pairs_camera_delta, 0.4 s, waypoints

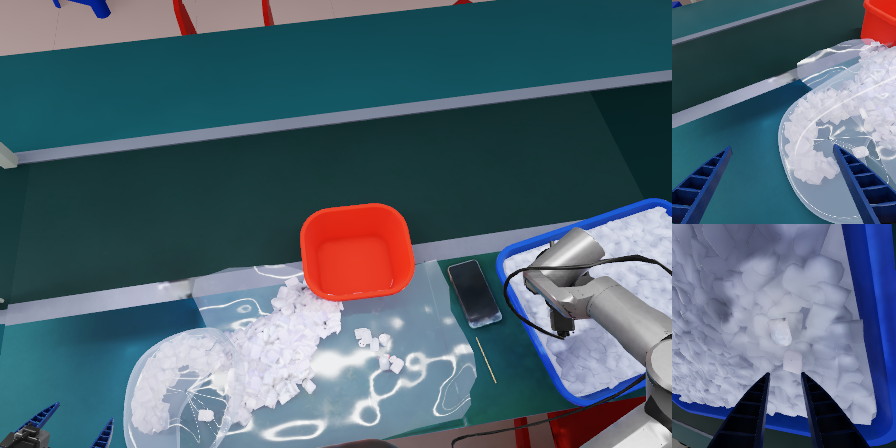R 491 137 1031, 39 27 88, -92 10 37, 30. L -465 355 837, 18 -48 86, 97 24 -7, 102. Camera 1115, 0 -43 -90

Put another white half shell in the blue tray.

R: position x=-4 y=-3 z=-10 rotation rx=-0.7 ry=-0.7 rz=-0.2 grip=+1
